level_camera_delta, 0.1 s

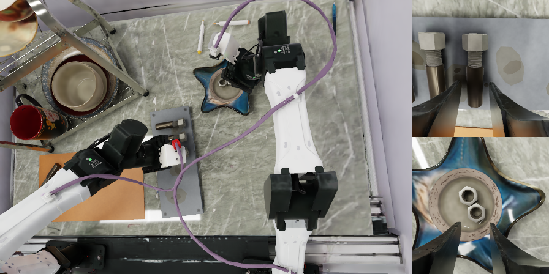R -11 647 237, -66 72 22, 32 0 95, 40. L -212 669 18, 55 83 8, 14 0 -99, 38. Camera 707, -14 98 10, 99 14 0

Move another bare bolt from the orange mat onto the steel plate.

R500498499500500500499 L498489498499499500501
